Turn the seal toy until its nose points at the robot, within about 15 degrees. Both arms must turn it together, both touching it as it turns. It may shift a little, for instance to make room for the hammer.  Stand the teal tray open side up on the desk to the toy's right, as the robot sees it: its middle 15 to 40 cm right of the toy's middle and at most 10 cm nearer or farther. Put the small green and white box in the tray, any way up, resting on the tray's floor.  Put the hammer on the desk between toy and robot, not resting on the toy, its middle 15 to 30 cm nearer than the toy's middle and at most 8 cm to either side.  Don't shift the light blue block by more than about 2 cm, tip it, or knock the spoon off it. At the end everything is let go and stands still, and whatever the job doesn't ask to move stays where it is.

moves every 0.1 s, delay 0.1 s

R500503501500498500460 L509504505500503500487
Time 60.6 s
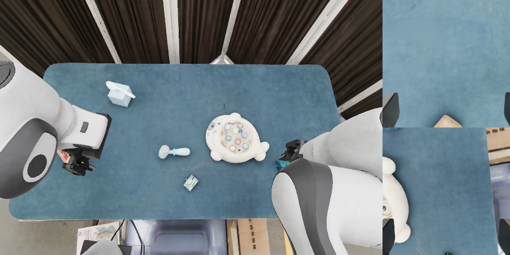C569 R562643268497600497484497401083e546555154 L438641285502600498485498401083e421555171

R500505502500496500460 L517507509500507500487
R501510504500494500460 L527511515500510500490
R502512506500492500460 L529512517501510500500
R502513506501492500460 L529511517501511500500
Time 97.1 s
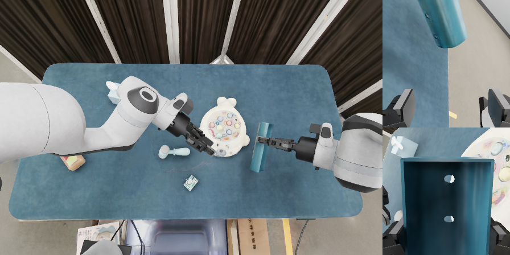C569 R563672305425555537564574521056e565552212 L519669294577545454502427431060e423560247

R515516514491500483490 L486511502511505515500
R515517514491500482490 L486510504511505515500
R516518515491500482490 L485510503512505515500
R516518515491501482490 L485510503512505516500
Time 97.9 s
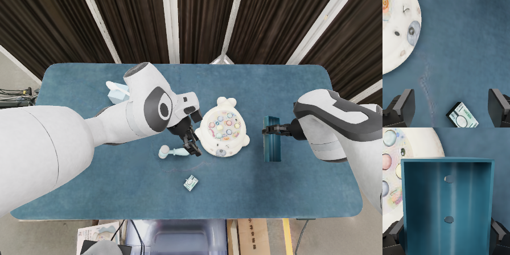C569 R578686315464592518593535505056e563556221 L507676298542585469514460410060e433553232

R518518515490501482490 L485510504513505515500
R519519515491501482490 L484510504512505515500
R519520515491501482490 L483510505512505515500
R516526514492501485490 L484509505513505515500
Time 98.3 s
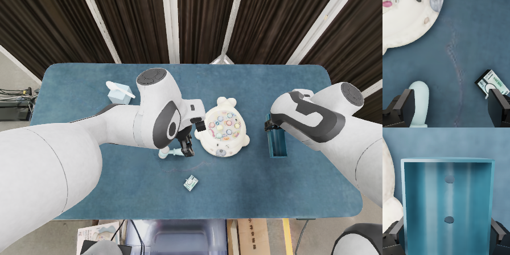C569 R586696322492600504600508500056e562562232 L499679300519597485513482402060e436551227

R513530513494500488490 L485509506513505515500
R506528507497500494490 L485509504512504514500
R502522502 L487508505510504512500
R500514500 L493504503506502506500
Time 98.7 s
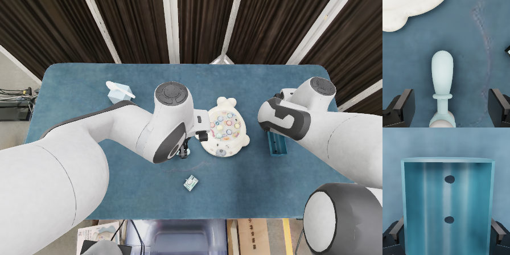C569 R589706324500600499600500500056e561567240 L494682302501600499509499400060e438551224

R499511501 L498502501
R498507501
R497503502
R498499502501500500523
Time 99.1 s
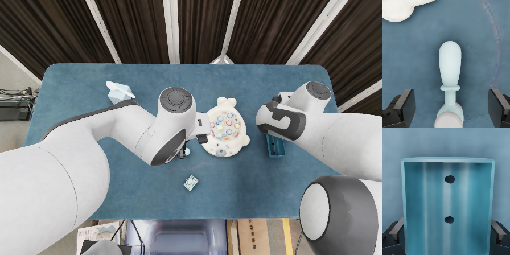C569 R589709324500600499600500500056e562569241 L493682302500600500509500400060e438551224

R498499501501500500523
R498500500500500501522
R497500499500500501514
R498491500500500501506
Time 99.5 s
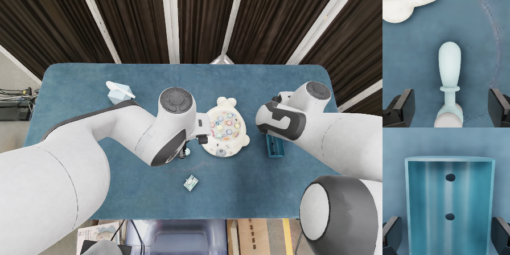C569 R589709324500600500600500500079e562568241 L493683302500600500509500400060e438551224

R499483501
R500471499
R500467498
R501475498
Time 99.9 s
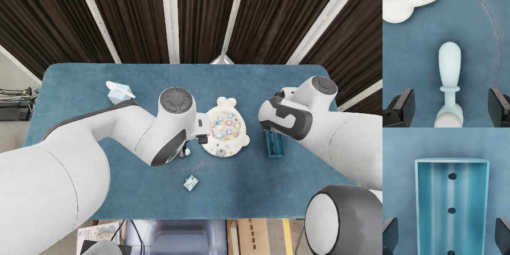C569 R589697324499600500600501500079e561564236 L493683302500600500509500400060e438551224

R500480498
R500485499
R500482499
R500483499
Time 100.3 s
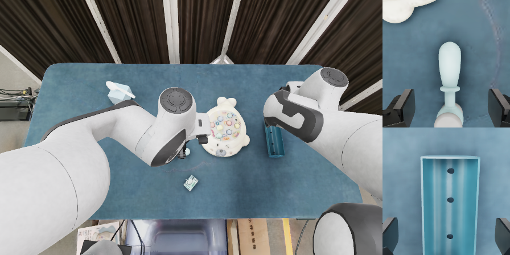C569 R589690324499600500600501500079e560561232 L493683302500600500509500400060e438551224

R500489499
R500496500
R500496500
R500494500
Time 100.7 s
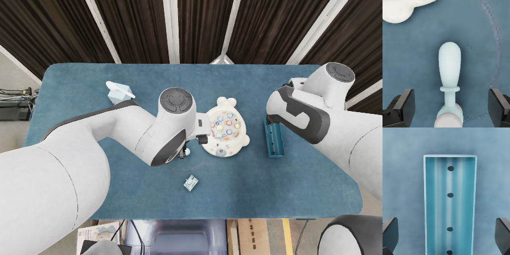C569 R589688324499600500600501500079e560560229 L493683302500600500509500400060e438551224

R500492500
R501492499
R501493499
R501495500
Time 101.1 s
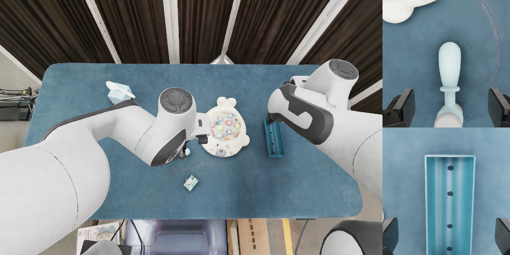C569 R589684324499600500600501500079e560559228 L493683302500600500509500400060e438551224

R500497500
hold
hold
hold
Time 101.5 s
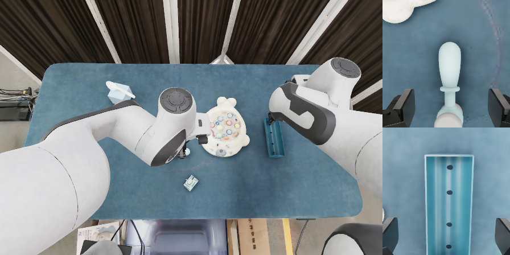C569 R589684324499600500600501500079e560559228 L493683302500600500509500400060e437551226

L500510500
L500519500
L499531500
L499533500
L499533500
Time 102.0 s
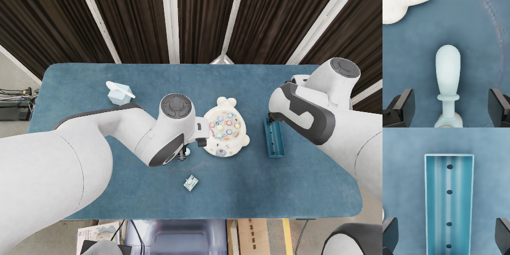C569 R589684324499600500600501500079e560559228 L493695301501600500509500400060e436555235

L499532500
L499529502
L500527503
L501519503
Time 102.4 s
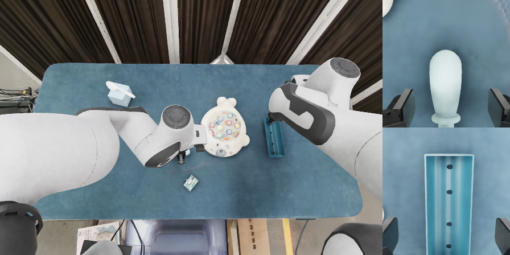C569 R589684324499600500600501500079e560559228 L493707301500600500509500400060e436559245

L501514501
L500506501500500500460
L500502501500500500460
L500499502500499500460
